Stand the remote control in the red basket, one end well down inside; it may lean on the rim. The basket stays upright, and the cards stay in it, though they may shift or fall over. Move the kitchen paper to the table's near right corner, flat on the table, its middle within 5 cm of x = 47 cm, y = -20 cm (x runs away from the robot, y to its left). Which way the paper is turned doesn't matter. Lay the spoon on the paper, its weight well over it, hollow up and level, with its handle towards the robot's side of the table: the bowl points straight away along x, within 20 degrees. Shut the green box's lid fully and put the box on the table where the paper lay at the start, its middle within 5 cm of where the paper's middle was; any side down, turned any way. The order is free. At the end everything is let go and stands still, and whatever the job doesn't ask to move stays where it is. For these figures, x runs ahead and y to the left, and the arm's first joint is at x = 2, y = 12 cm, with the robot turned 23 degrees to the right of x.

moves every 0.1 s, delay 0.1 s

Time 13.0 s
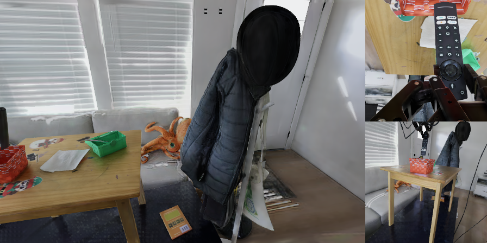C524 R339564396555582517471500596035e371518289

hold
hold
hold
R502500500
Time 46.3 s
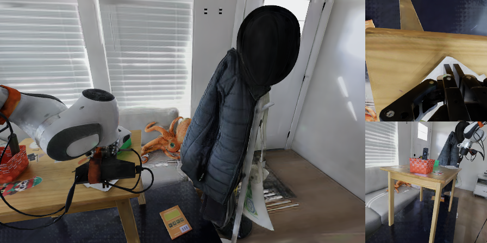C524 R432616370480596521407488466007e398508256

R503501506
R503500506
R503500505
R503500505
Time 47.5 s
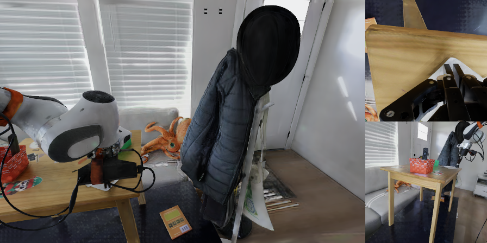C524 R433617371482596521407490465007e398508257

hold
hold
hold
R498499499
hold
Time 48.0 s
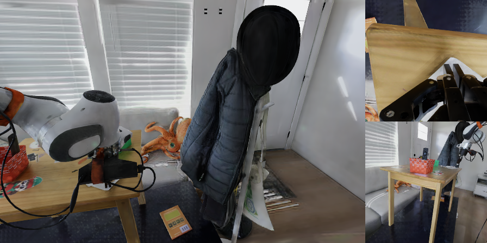C524 R433617372482596521407490465007e398508257

hold
hold
hold
R500499498500500501523
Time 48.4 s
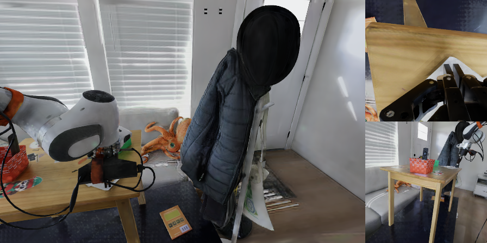C524 R432617372482596521407490465007e398508257

R500499498500500501523
R500499498500500501522
R501499498500499500513
R501499498
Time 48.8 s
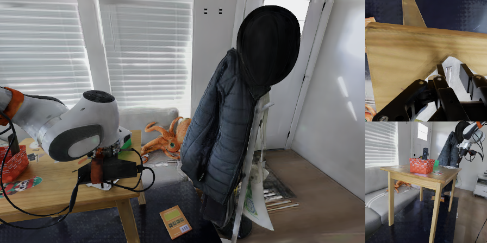C524 R432617372481596521407489465030e398508257

R501499499
R501499499
R501499499
R501499499
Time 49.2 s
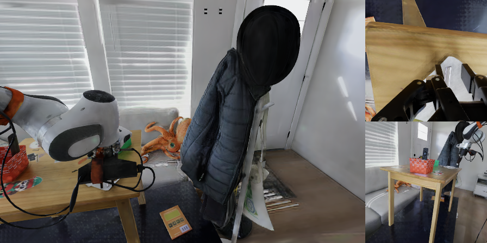C524 R432617372481596521407490464030e398508257

hold
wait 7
R498481503499495499500
R496461508498490497500
R491458521498485495500
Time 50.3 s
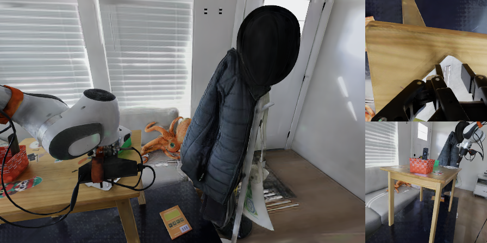C524 R432613372480596520409489461030e398508257

R486464533498482493500
R484479534497484494500
R483491539496483493500
R484498545495482492500
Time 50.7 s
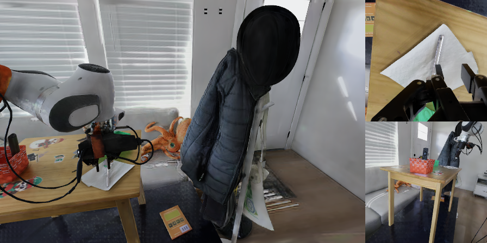C524 R427602379482597516416493446030e398508259

R488501542496484493500
R486500546496483493500
R485499548496482493500
R487498543496484493500
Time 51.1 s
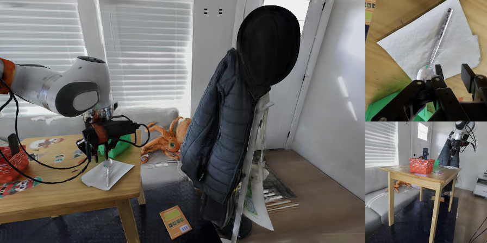C524 R423600389485598511426497433030e397509268

R485497546496483493500
R484497548496481492500
R486499544496484493500
R484499546496483493500
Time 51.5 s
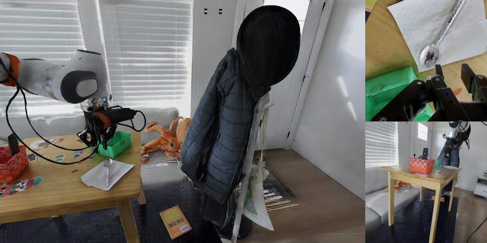C524 R418596399489599507438499421030e397511278

R485500546496483493500
R485499545497484493500
R489502536497489494500
R490503532498490495500
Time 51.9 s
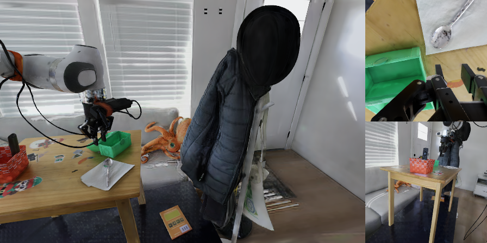C524 R415594408494600503450500413030e396515287

R491504528498491496500
R491503526498491496500
R490504524498492496500
R490505523498493496500
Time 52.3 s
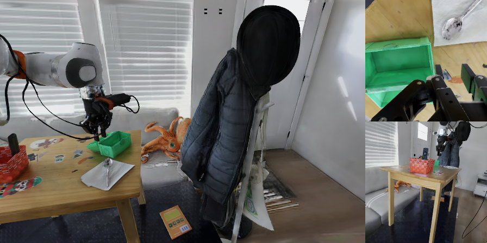C524 R413593413496600502457500410030e395517293

R491506521498494497500
R491506520499495497500
R492506520499495497500
R491506519499495497500
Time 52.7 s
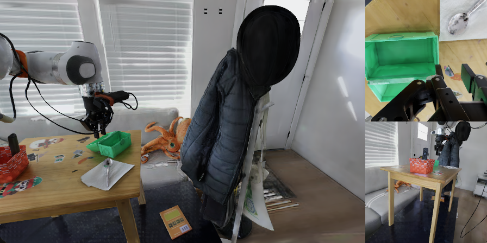C524 R412592416498600501461500408030e395519297

R492507516499496497500
R493508513499497498500
R494509511499498498500
R494509509
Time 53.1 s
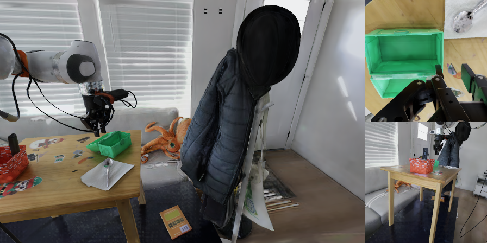C524 R411591418498600500464500407030e394520299

R494509509
R494509508
R494508508
R496506506
